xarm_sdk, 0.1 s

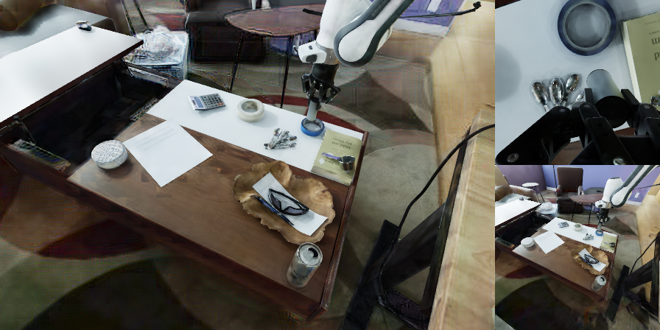R 567 -234 164, 0 -1 -100, -99 11 0, 32. Camera 327 507 696, 37 -53 -76, -80 -60 3
arm.set_servo_cartesian([566.6, -234.4, 163.7, -179.7, -0.7, -96.6])
arm.set_gripper_position(311)

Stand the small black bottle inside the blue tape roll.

arm.set_servo_cartesian([571.9, -295.8, 130.3, -180.3, 0.0, -91.4])
arm.set_gripper_position(4)
